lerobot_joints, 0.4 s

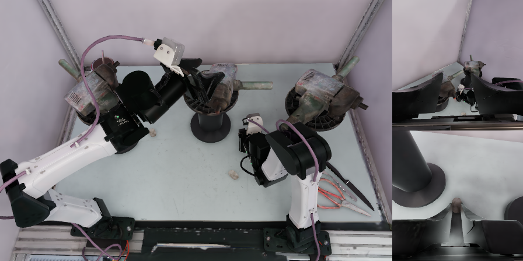R joints 25 115 25 72 12 3, 377 -149 20, 92 24 -30, 26 -97 1, 24. L joints -52 75 76 9 -9 -5, 291 -17 464, 75 -64 18, -66 -74 14, 75. Camera -192 -49 967, 52 8 -85, 8 -100 -4
{"right_j1.pos": 25.1, "right_j2.pos": 115.2, "right_j3.pos": 25.1, "right_j4.pos": 72.2, "right_j5.pos": 12.4, "right_j6.pos": 2.5, "right_grip.pos": 28, "left_j1.pos": -52.4, "left_j2.pos": 75.0, "left_j3.pos": 76.3, "left_j4.pos": 8.6, "left_j5.pos": -9.4, "left_j6.pos": -5.3, "left_grip.pos": 88}

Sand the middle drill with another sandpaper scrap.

{"right_j1.pos": 24.9, "right_j2.pos": 115.4, "right_j3.pos": 25.3, "right_j4.pos": 72.6, "right_j5.pos": 12.0, "right_j6.pos": 2.5, "right_grip.pos": 0, "left_j1.pos": -52.3, "left_j2.pos": 75.3, "left_j3.pos": 76.5, "left_j4.pos": 8.3, "left_j5.pos": -9.4, "left_j6.pos": -5.4, "left_grip.pos": 88}
